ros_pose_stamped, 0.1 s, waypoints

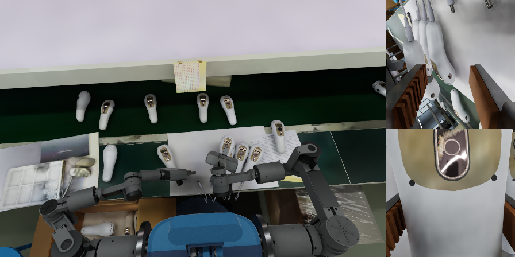R 379 -138 96, 47 -22 -85, -41 -91 0, 52. L 310 29 98, 15 -84 -53, 32 55 -77, 30. Camera 22 14 1124, 46 -1 -89, -6 -100 -2
right_pose: {position: {x: 0.3789, y: -0.1382, z: 0.0960}, orientation: {x: 0.941, y: -0.204, z: 0.263, w: 0.058}}
right_gripper: {position: 0.0520}
left_pose: {position: {x: 0.3099, y: 0.0286, z: 0.0984}, orientation: {x: 0.107, y: 0.867, z: -0.464, w: 0.147}}
left_gripper: {position: 0.0300}

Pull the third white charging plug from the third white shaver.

right_pose: {position: {x: 0.3790, y: -0.1378, z: 0.0959}, orientation: {x: 0.941, y: -0.204, z: 0.264, w: 0.057}}
right_gripper: {position: 0.0108}
left_pose: {position: {x: 0.2924, y: -0.0480, z: 0.1001}, orientation: {x: 0.109, y: 0.866, z: -0.465, w: 0.147}}
